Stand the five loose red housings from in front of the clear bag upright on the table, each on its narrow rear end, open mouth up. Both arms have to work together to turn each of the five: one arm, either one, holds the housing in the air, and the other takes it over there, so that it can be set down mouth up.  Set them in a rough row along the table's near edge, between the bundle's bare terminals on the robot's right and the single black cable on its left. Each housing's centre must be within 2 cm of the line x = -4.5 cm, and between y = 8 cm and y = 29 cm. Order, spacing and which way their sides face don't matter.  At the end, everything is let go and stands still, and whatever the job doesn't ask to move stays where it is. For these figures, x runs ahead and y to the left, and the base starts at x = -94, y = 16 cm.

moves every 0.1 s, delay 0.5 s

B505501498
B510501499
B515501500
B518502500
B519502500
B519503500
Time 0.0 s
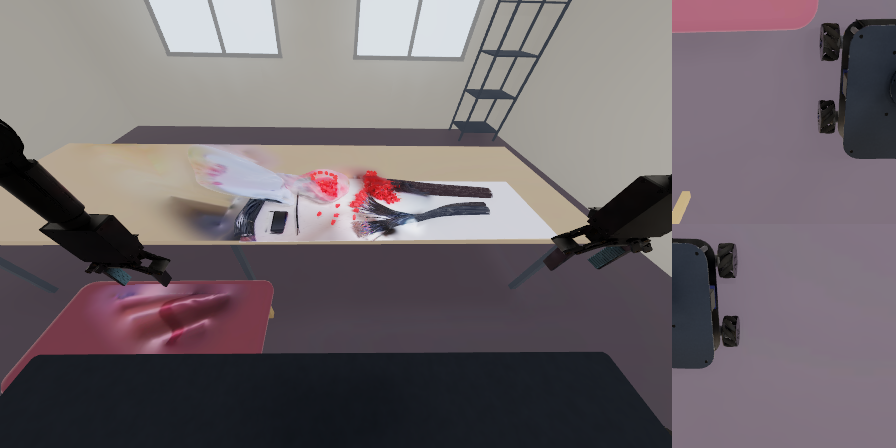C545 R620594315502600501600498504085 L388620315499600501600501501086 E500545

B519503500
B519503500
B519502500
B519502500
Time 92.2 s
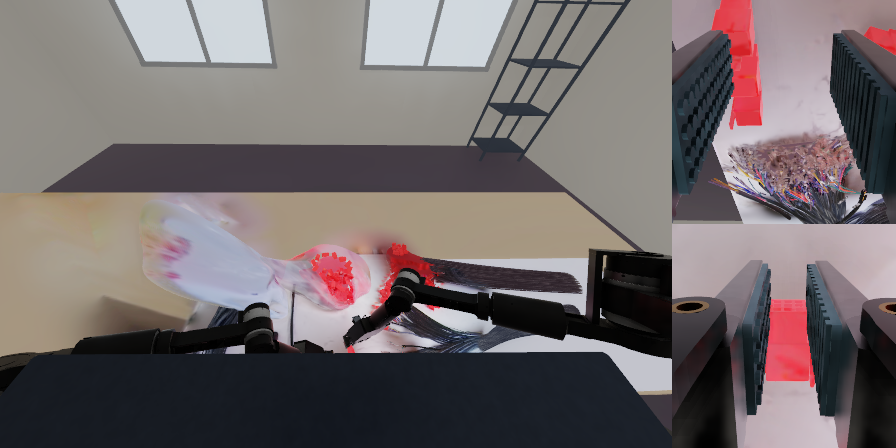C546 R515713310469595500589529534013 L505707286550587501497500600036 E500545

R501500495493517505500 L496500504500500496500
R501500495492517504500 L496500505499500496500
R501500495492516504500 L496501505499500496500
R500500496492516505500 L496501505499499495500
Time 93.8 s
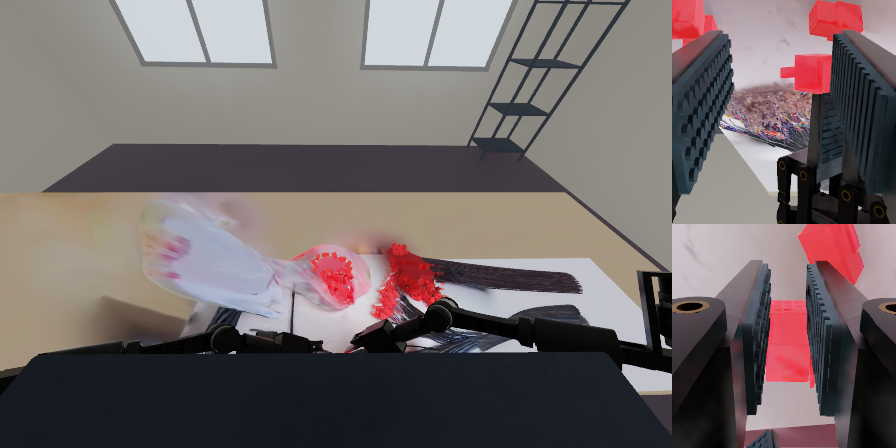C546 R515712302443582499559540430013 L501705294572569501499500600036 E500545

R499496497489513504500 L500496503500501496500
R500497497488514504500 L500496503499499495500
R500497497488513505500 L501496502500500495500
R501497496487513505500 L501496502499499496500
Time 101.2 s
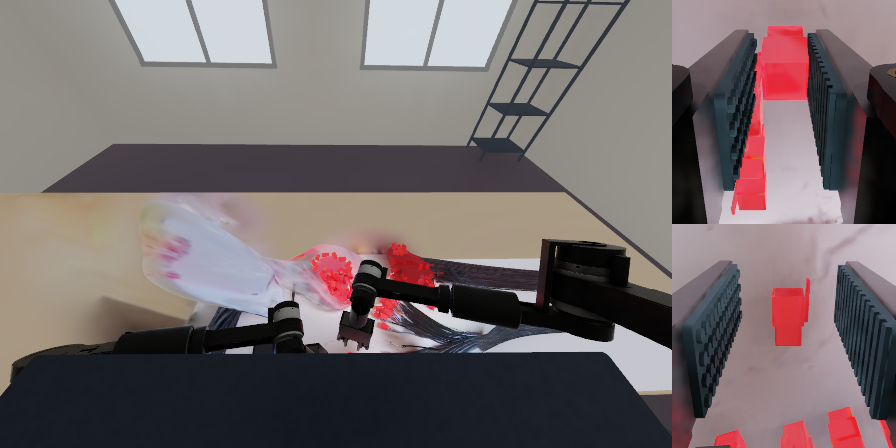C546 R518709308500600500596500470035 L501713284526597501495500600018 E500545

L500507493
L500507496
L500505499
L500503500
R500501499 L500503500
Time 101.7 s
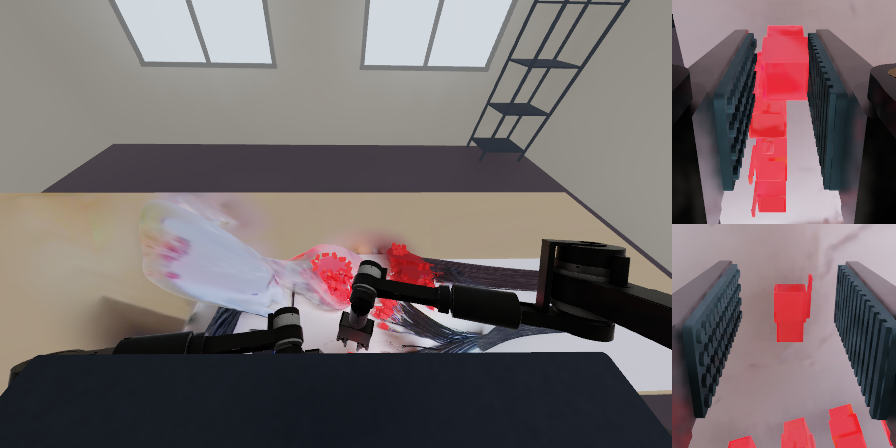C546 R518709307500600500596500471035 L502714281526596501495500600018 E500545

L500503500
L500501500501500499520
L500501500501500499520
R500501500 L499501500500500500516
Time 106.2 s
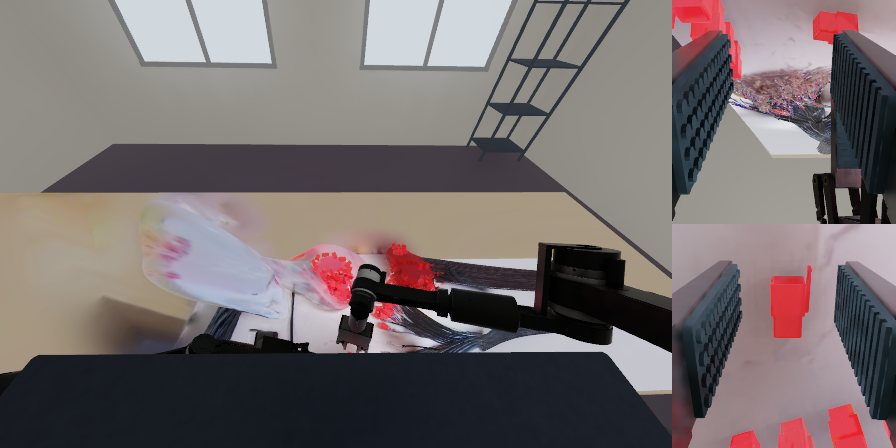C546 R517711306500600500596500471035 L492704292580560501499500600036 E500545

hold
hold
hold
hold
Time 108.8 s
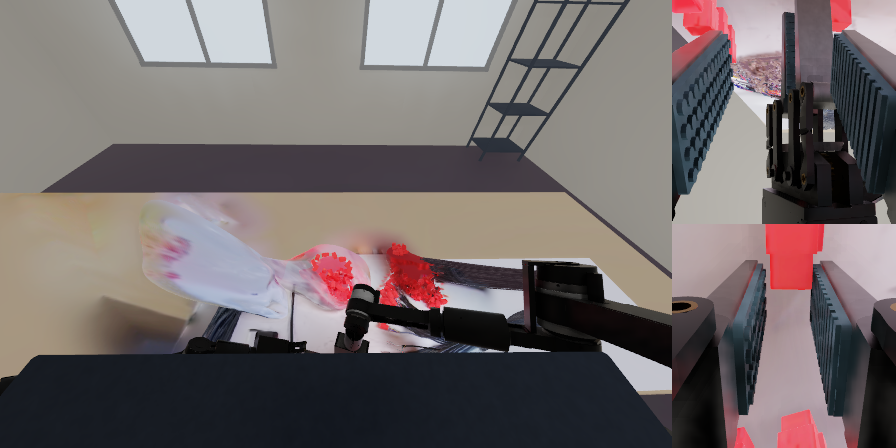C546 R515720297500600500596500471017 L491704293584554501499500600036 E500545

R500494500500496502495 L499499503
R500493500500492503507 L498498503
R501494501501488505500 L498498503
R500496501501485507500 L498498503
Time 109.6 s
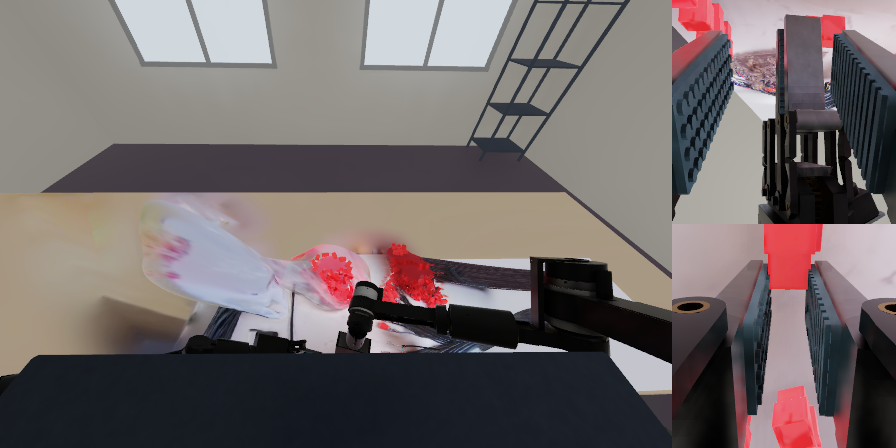C546 R514716296497600500598503480013 L490703294585553501499500600036 E500545

R500497500503484507500 L499499502
R500497500503484507500 L499498502
R499498501504484508500 L499498503
R498499501505485508500 L499499503
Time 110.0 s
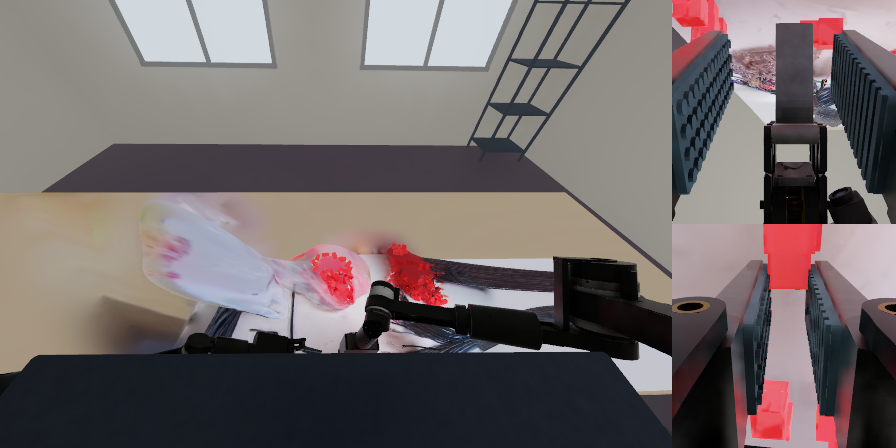C546 R514714297484599500598516508013 L490702295585553501499500600036 E500545

R499499500505485507500 L500499503
R498498500505485507500 L500499502
R498498501506485507500 L500499502
R499498501506485508500 L501499502
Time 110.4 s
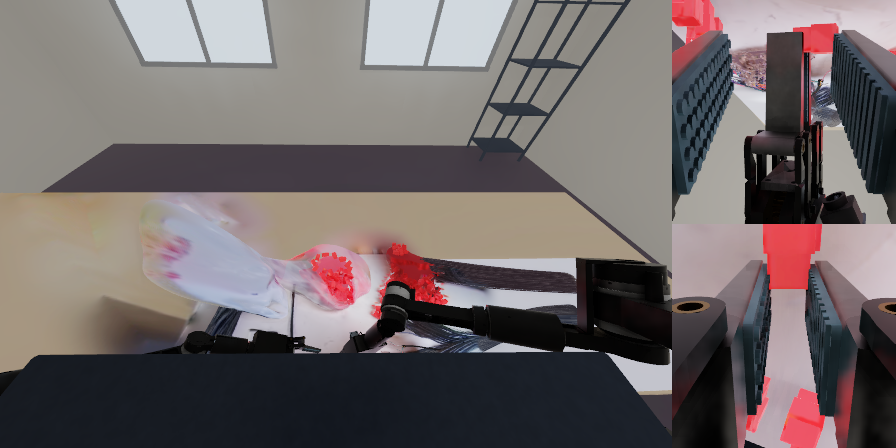C546 R513713297473596500590526534013 L490702296585553501499500600036 E500545

R499498500506485508500 L502499502
R499498500507486507500 L502499501
R498498500507487507500 L503499501
R498498500507486508500 L503500501
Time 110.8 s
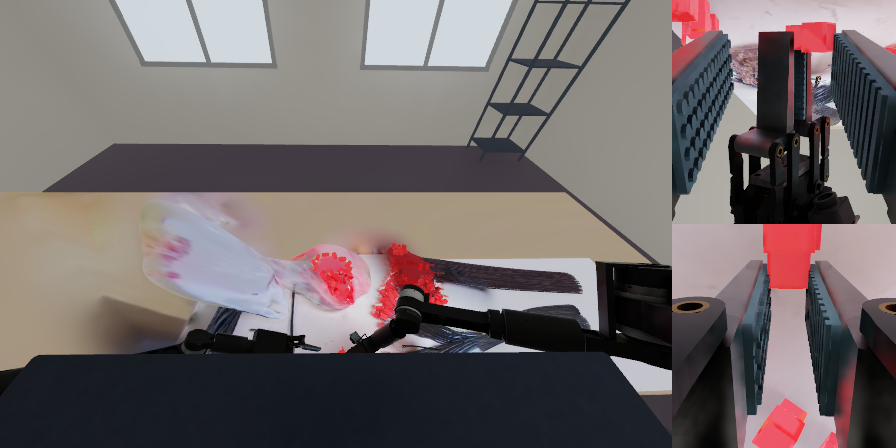C546 R512712297463593500576531557013 L490701297585553501499500600036 E500545

R499498500508486508500 L503500500
R500498500508488507500 L502500500
R500499500504494504500
R499499500504494504500 L501500500
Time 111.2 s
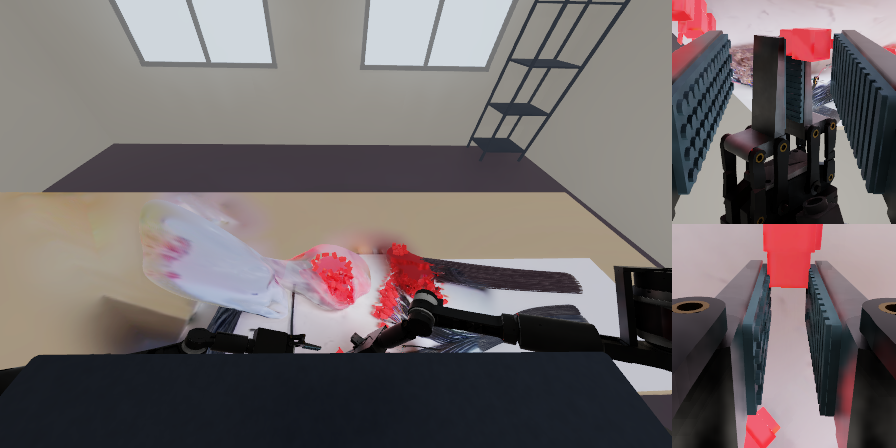C546 R510711297452588500557532576013 L490701297585553501499500600036 E500545

R498498501507490505500 L502500500
R499499500506493504500 L502500501
R499499500506493505500 L502500501
R499499500507491505500 L502500500
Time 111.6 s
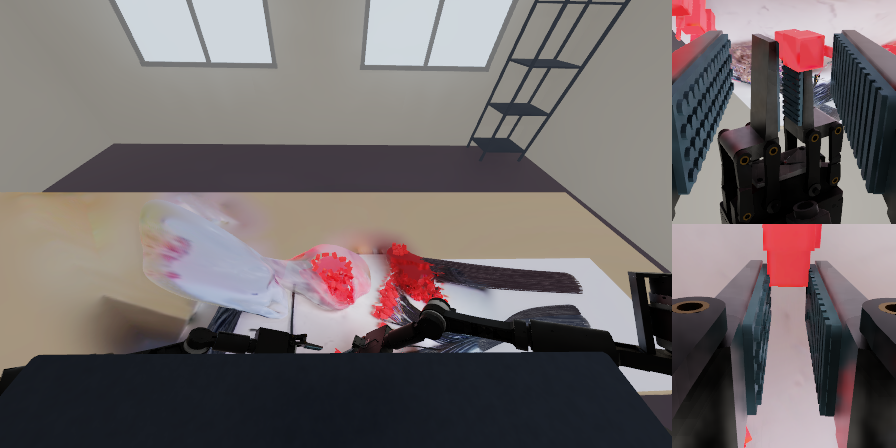C546 R510710297444583499540528587013 L491701297585553501499500600036 E500545

R500499500505493504500
R499498500506492505500 L502500500
R499498501508492506500 L502500500
R499499500506494505500 L502500500
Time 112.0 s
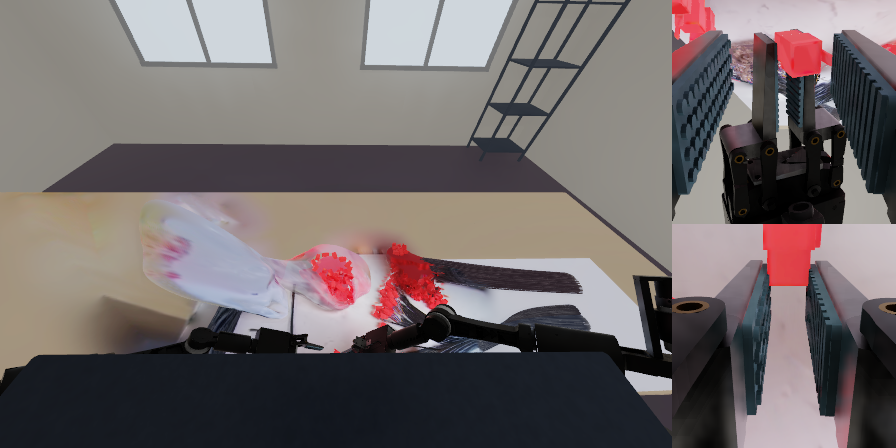C546 R508709297438578499524520595013 L492701297585553501499500600036 E500545

R499499499506493505500 L502500500
R498498500508492505500 L502500500
R499499500506494505500 L502500501
R500500500503497502500 L501500501
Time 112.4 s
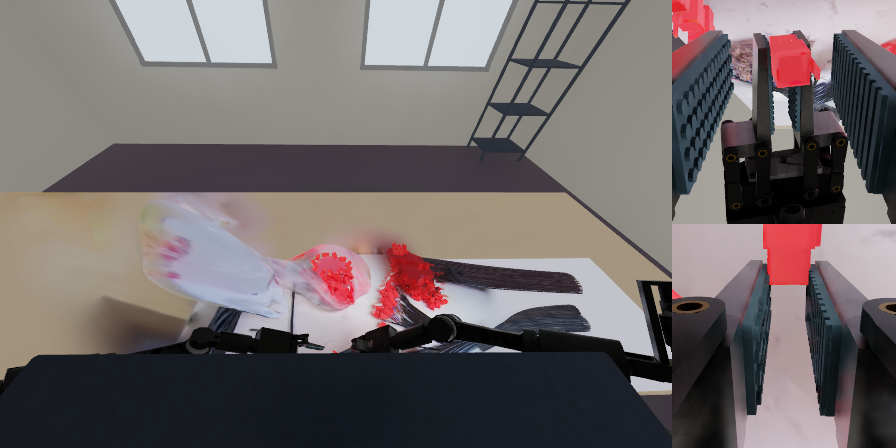C546 R508708297432573499510511599013 L493701297585553501499500600036 E500545

hold
hold
hold
hold
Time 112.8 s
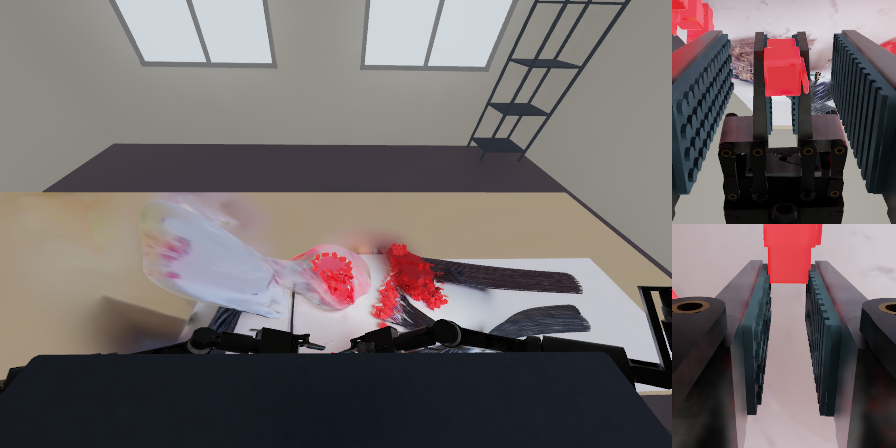C546 R507707297427568499498500600013 L493701297585553501499500600036 E500545

L505502500
L510504500
L513504499
L513504499500499499500
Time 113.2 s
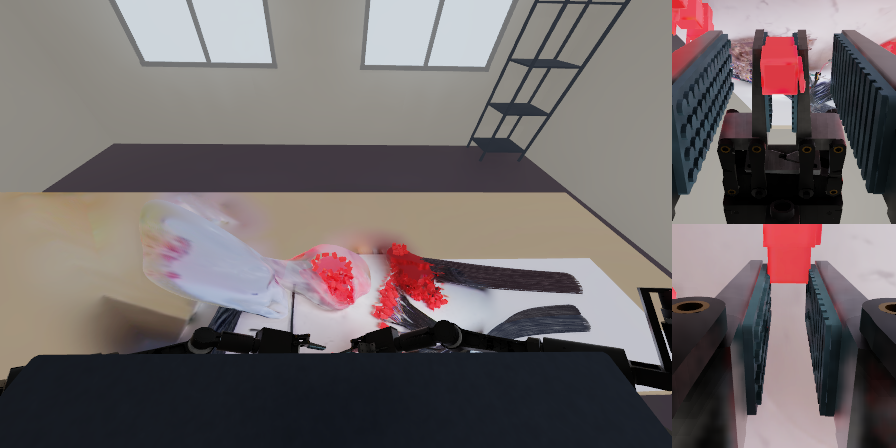C546 R507708297427568499498500600013 L494701297585553501499500600036 E500545

L511503500500499499495
L509502500500500500495
L507502500
L506502499
L504501500500500500494
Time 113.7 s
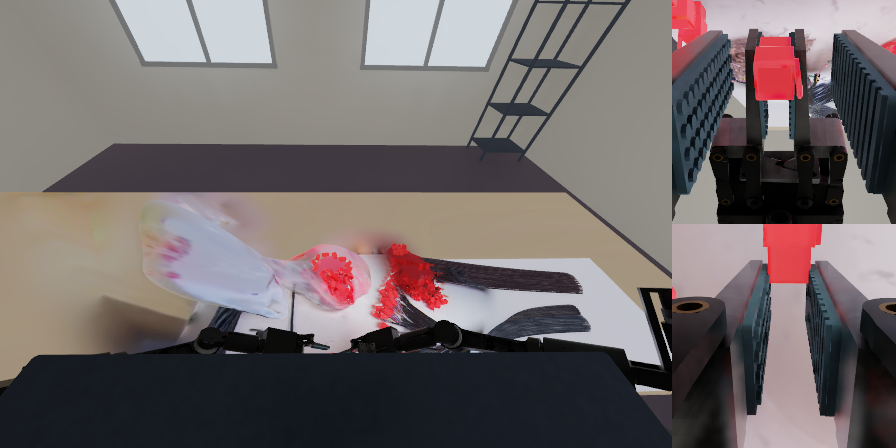C546 R507708297427568499498500600013 L498702298585553501499500600036 E500545

L503500500500500500495
L502500500500500500494
L501500500500500500494
L500500500500500500495
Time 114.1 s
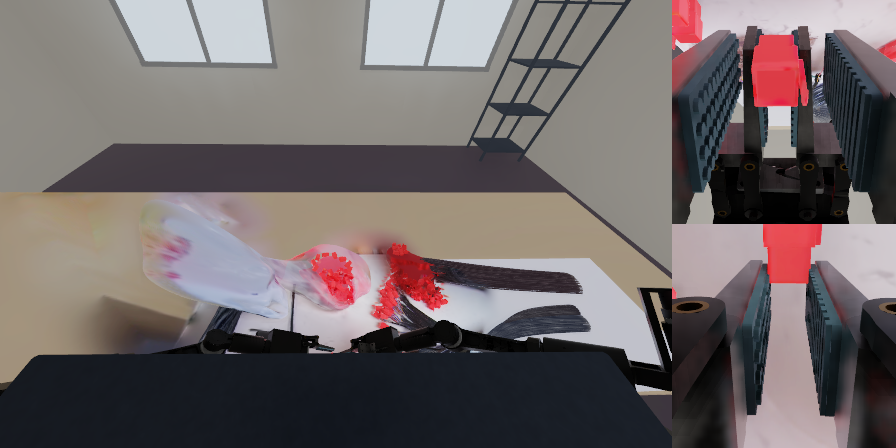C546 R507708297427568499498500600013 L501703298585553501499499600030 E500545

L500500500500500500494
L500500500500500500494
L500501500500500500495
R500500500500500501524 L500501500500500500495
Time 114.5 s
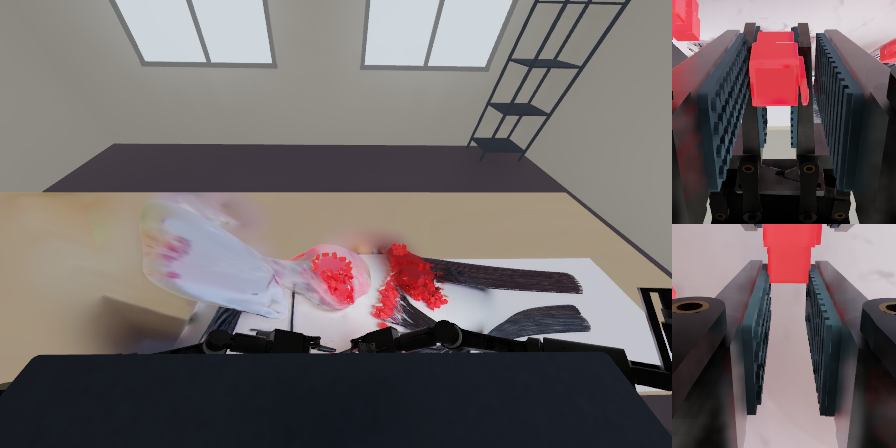C546 R507708297427568499498500600013 L502703298585553501499500600023 E500545

R500500500500500501524 L500500500500500500507
R500500500499501500519
R500500500500500500505
R504501500500500499500 L495498498500500501500
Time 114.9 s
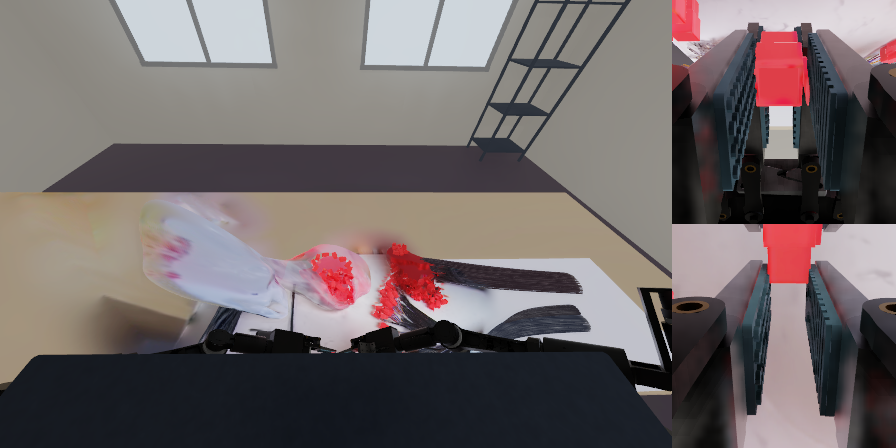C546 R508708297427568499499500600013 L502703298585553501499500600018 E500545

R509503500 L491496496500500503500
R510501501500500497500 L490501494500500507500
R508498502500500496500 L491505492500500510500
R506496503501499496500 L493506491501500511500
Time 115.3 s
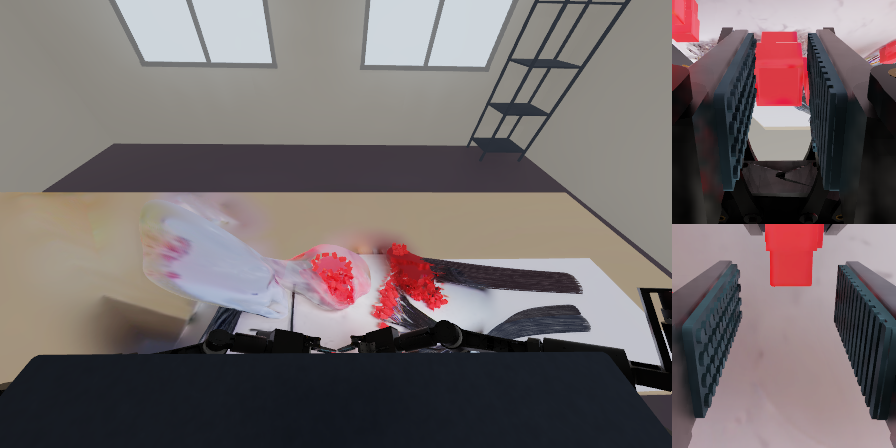C546 R507707297426568499499500600035 L502704298585553501499500600018 E500545

R505495503501499496500 L494507492502501511500
R505494503501499496500 L495506494502501510500
R505494503501500495500 L495505495501501510500
R505494503501500495500 L496504495501501511500
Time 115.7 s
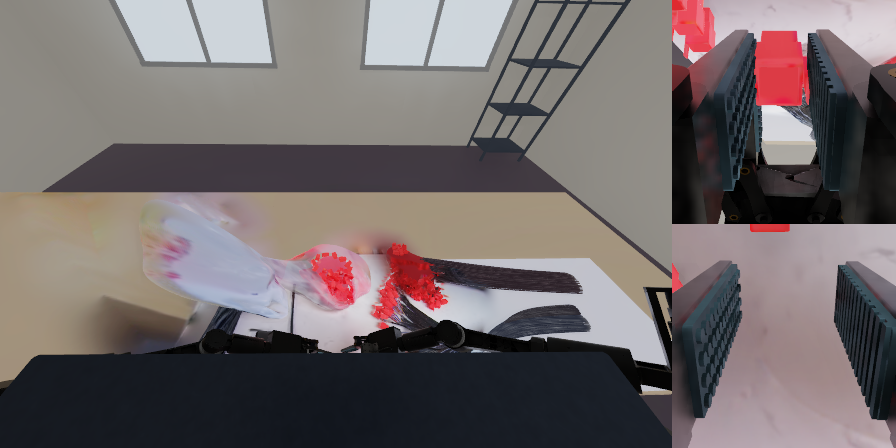C546 R511708297429571499499501600035 L499704294580560501498502600018 E500545

R505494503501499496500 L497504495501501511500
R505494503500499496500 L498503496502501510500
R504494502500499496500 L498503496501501510500
R504494502501499496500 L498503497501501511500
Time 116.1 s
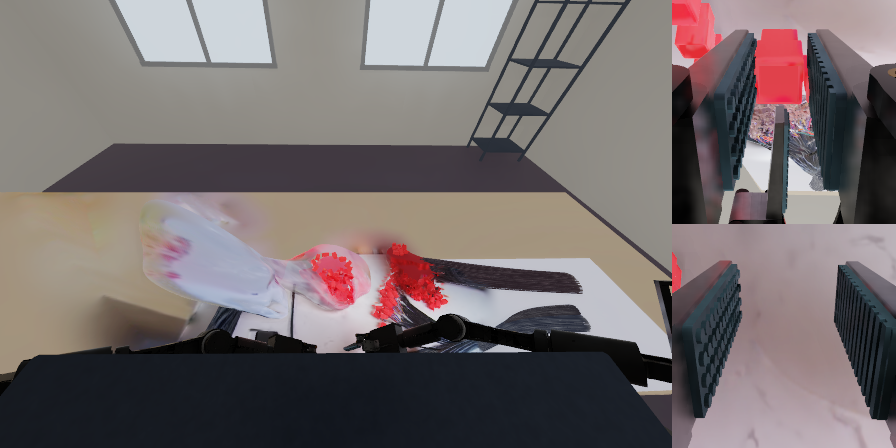C546 R513706298433575499499501600035 L496707292570571501496502600018 E500545

R504494502501499495500 L499502497501501511500
R504494503500500495500 L499502497501501510500
R504494503500500496500 L499502497500500510500
R502496501 L500501498500500506500
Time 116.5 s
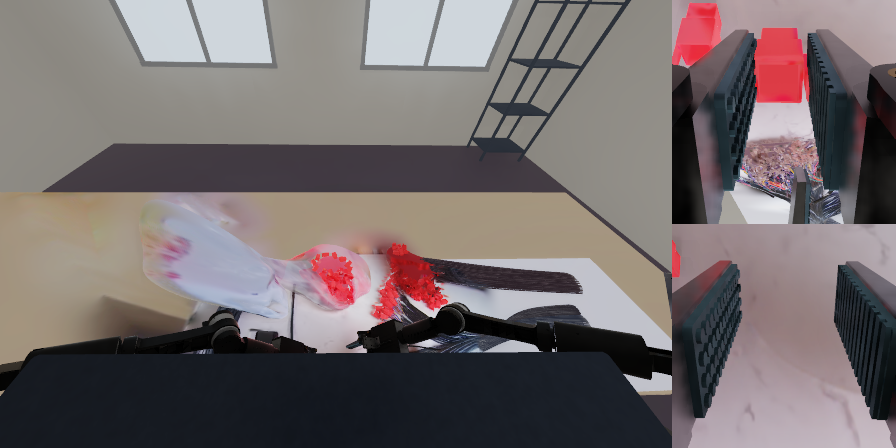C546 R515704299438579499499501600035 L494709290558581501495502600018 E500545

R502497501501499498500 L501501498500501505500
R502496501500500497500 L499503498500500507500
R502496502 L500502498500500507500
R502496502500499498500 L501501498500500506500
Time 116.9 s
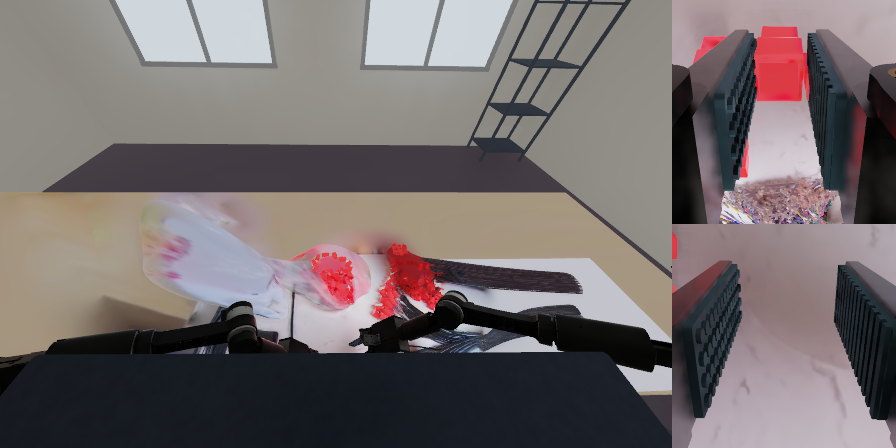C546 R517701301445583499499501600035 L493710288543590501495501600018 E500545

R502497501500499497500 L500501498500500506500
R502496501 L501501498500500505500
R501497500500500498500 L501501498500500504500
R501497500 L500501498
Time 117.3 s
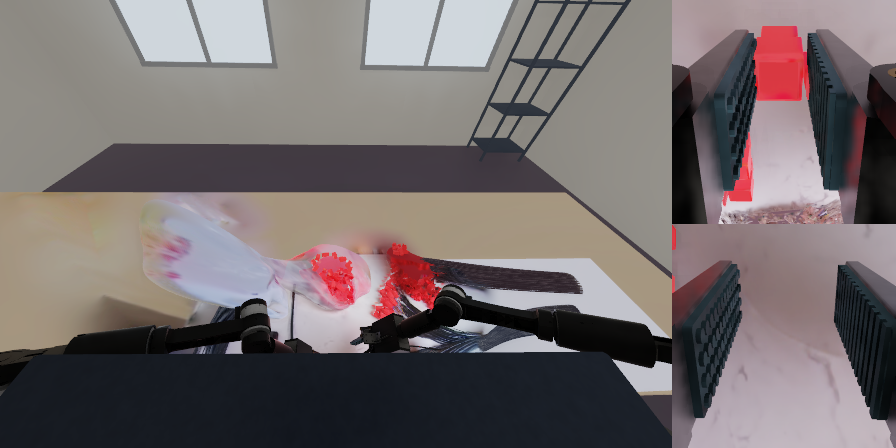C546 R518700301447585499499500600035 L493711287536593501495501600018 E500545

R501497501500500499500 L500501498
R501498500500500499500 L500501499500500501500
R501498500500499498500 L500501499
R501498500 L500501499
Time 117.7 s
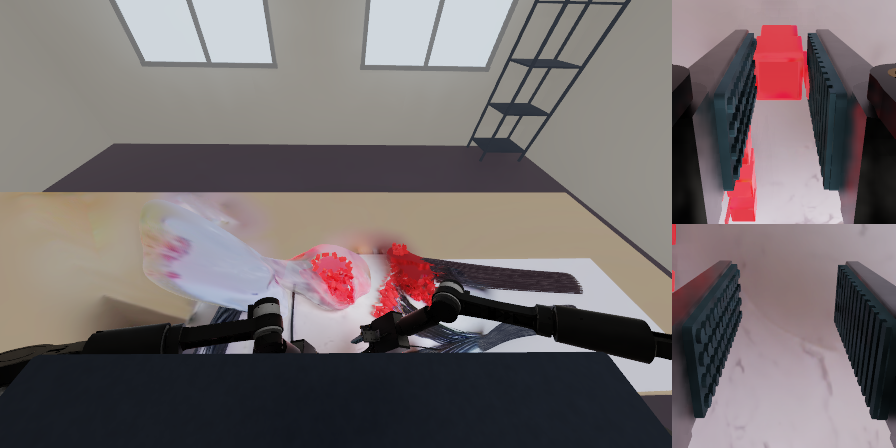C546 R519699302450587499498500600035 L493711286528596501495501600018 E500545

R500498501 L500501499
R501498500500500499500 L500501499
R501498500 L500502499
R501498500500500498500 L500502498
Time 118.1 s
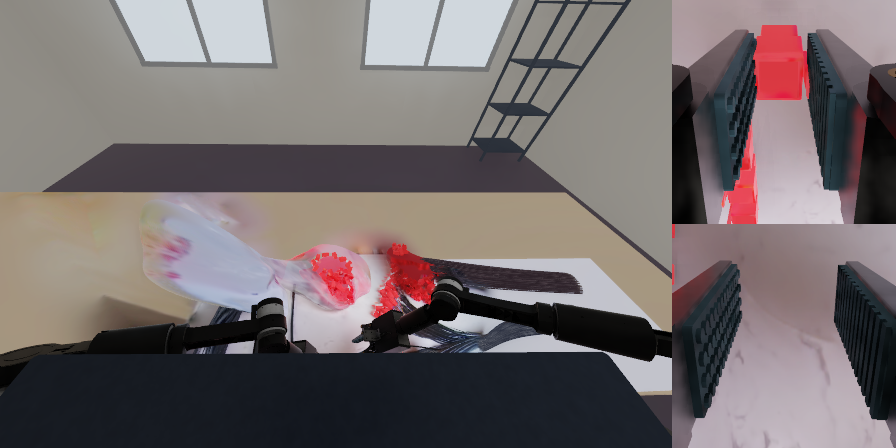C546 R520698302452588499499500600035 L493711286526596501495500600018 E500545

R501498500
R500497500 L500501499
R501498500500500499500 L500501499
hold
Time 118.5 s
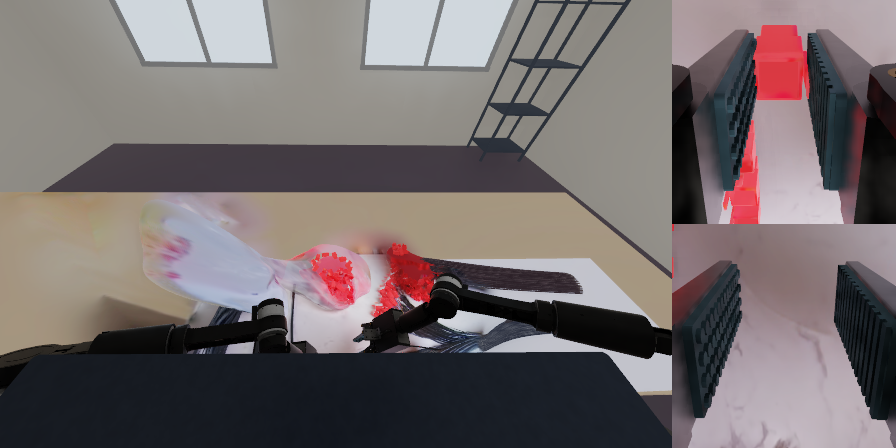C546 R521697302454589499498500600035 L493712285526597501495500600018 E500545

hold
hold
hold
hold
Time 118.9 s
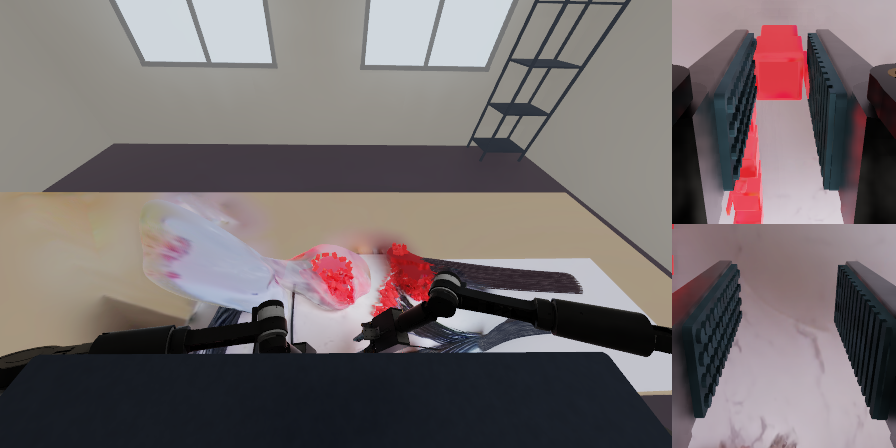C546 R521696303456590499499500600035 L493713285526597501495501600018 E500545

L500503494
L501505489
L500504492
L501505493
L501508492
L500507495
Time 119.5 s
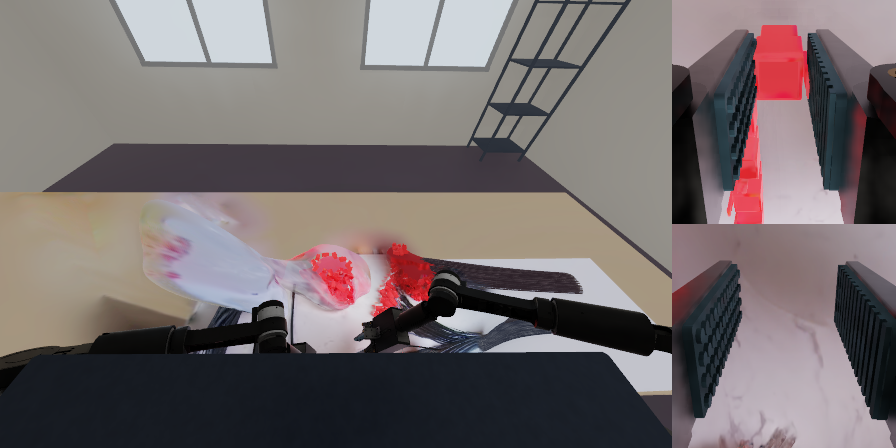C546 R521696303456590500499500600035 L493713284526597501495500600018 E500545

L500505498
L500504499
L500503500
L500502500501500500520
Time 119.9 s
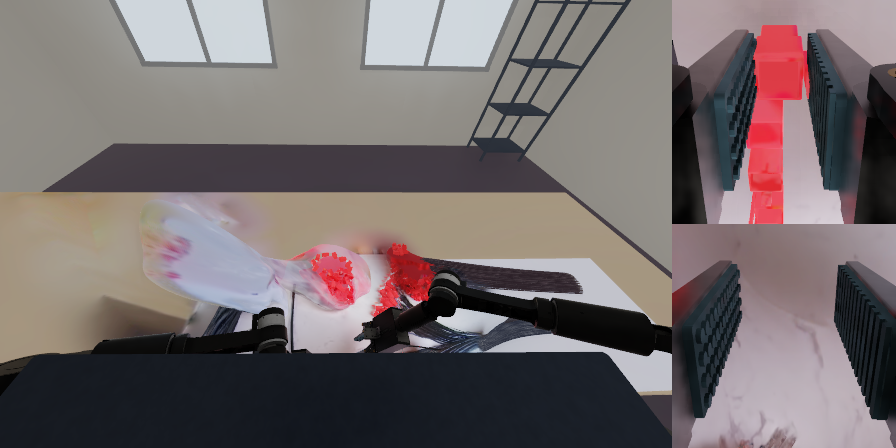C546 R521696303456590500499500600035 L493715280526597501495500600018 E500545

L500501500501500500520
L500500500500500500516
hold
hold
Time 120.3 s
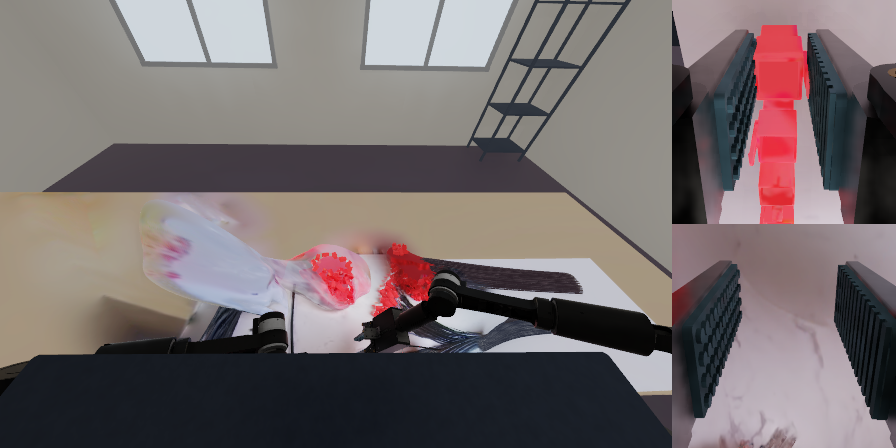C546 R521696303456590500499500600035 L493717280526597501495501600018 E500545

hold
hold
hold
hold
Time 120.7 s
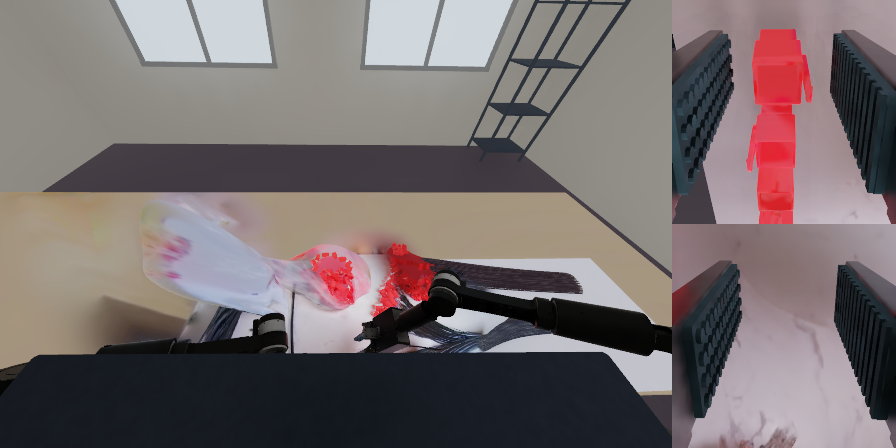C546 R521696303456590500499500600035 L493717280526597501495500600036 E500545

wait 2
L499495500
L500489500
L500486500
L499486501
L498487501
L497487501
L496487502500500500534
L496487502500500500534
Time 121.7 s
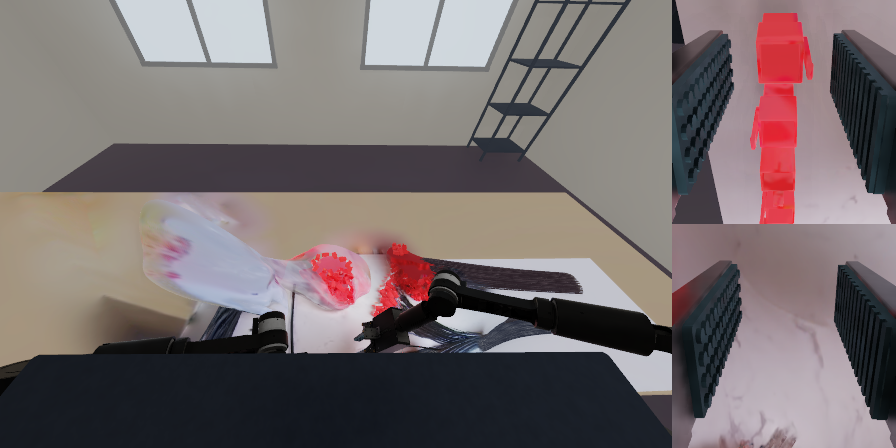C546 R521696303456590500499500600035 L494714280526596501495500600036 E500545

L495488503500500500526
L494489503500500500508
L493489503
L492489503
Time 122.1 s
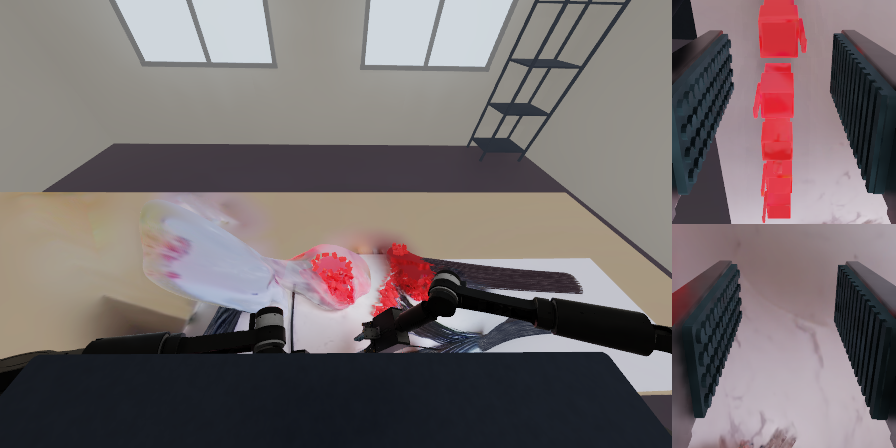C546 R521696303456590500499500600035 L493708280526596501495500600044 E500545

L492489504
L492489504
L492489504
L492489504
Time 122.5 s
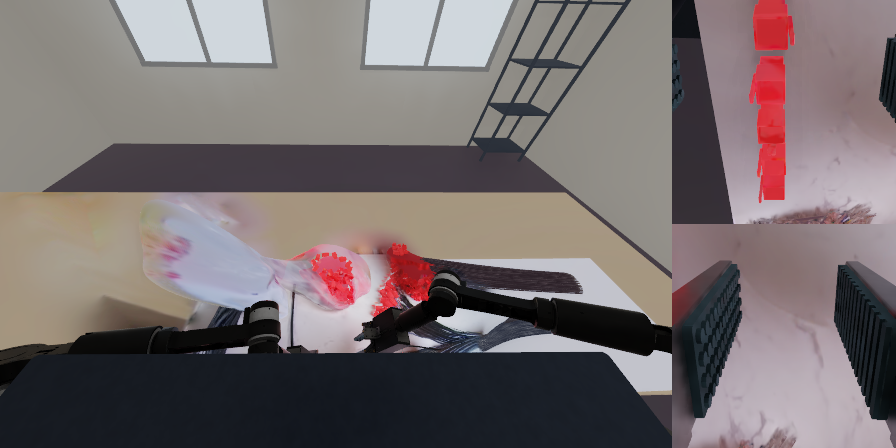C546 R521696303456590500499500600035 L490703281526596501496500600069 E500545

L492489504
L492489503
L492489503
L493489504
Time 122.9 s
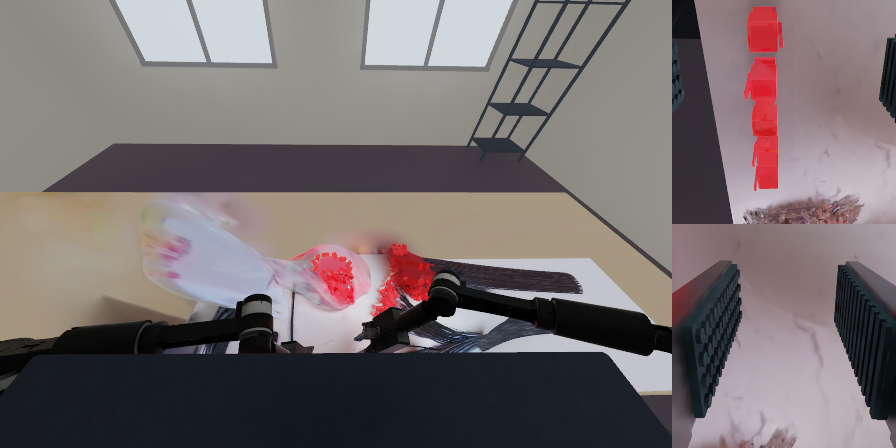C546 R521696303456590500499500600035 L487698283526596501495500600069 E500545

L495494503
L498499501
hold
hold
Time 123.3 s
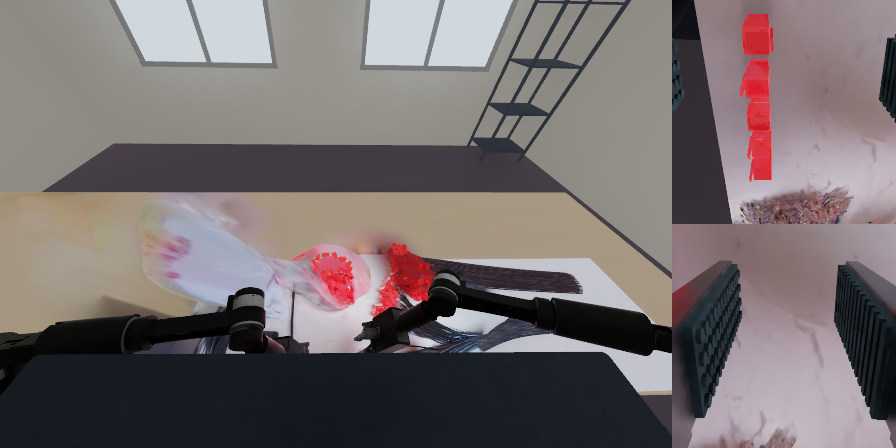C546 R521696303456590500499500600035 L484694284526596501495500600069 E500545

hold
hold
hold
hold
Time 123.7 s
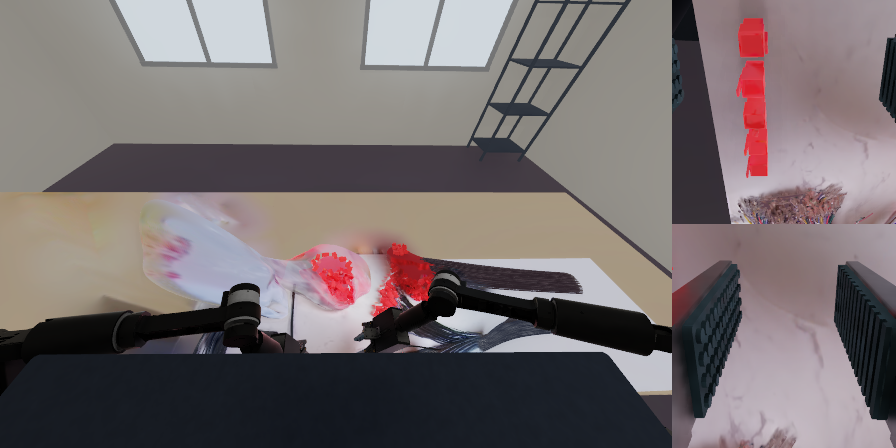C546 R521696303456590500499500600035 L483692284526596501495500600069 E500545

hold
hold
hold
hold
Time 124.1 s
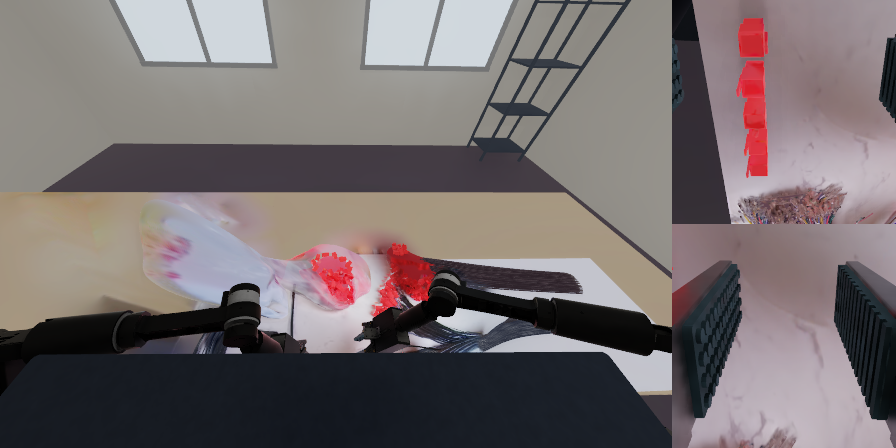C546 R521696303456590500499500600035 L483692284526596501495500600069 E500545

hold
hold
hold
hold
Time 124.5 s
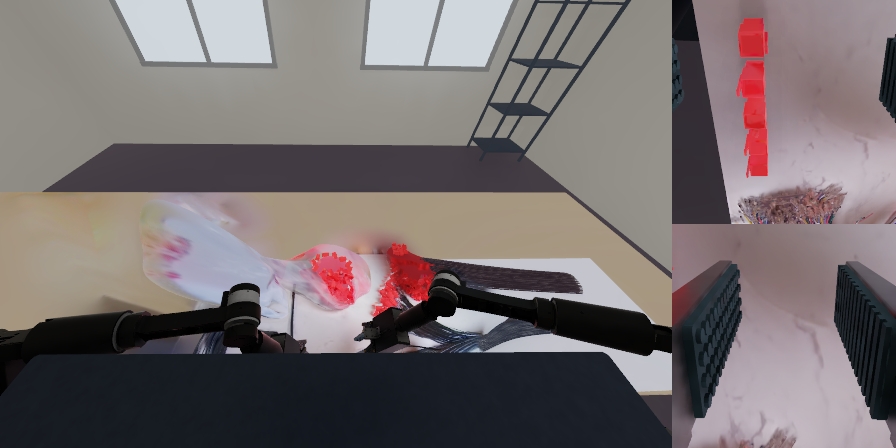C546 R521696303456590500499500600035 L483692284526596501495500600069 E500545

done
